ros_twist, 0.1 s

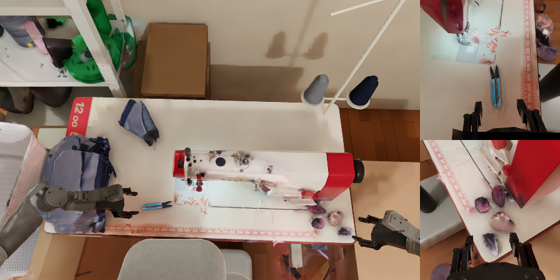R 239 -494 113, 31 65 -69, 90 -43 0, 55. L 296 216 89, 13 -73 -67, -98 -18 0, 55. Camera 78 -42 1167, 39 2 -92, 4 -100 0

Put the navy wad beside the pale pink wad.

finished: true
